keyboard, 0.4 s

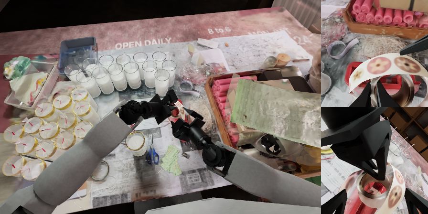R 76 584 272, -47 33 82, 61 -55 58, 75. L 53 596 318, 72 57 39, 40 11 -91, 7. Base. Head -10 62. Camera 802, 0 88 47, 100 0 0

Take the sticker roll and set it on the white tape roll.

R> d46 r18 s8 k5 q3 l3 L> a43 f5 w17 k3 e1 j5 x7
